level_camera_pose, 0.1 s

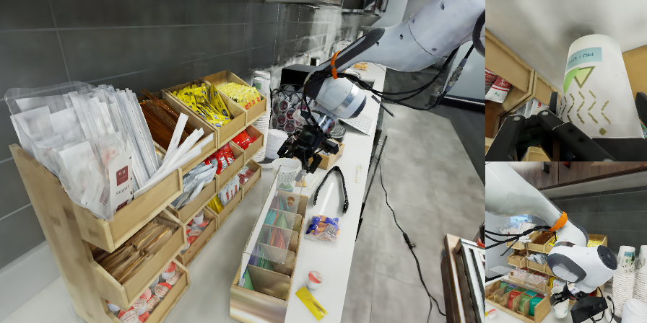R 163 452 749, -51 76 -41, 63 0 -78, 79. Camera 559, 2 48 88, 100 -5 0
R541613437449576459563500422079

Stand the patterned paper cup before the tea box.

R543610437449576459563500422079
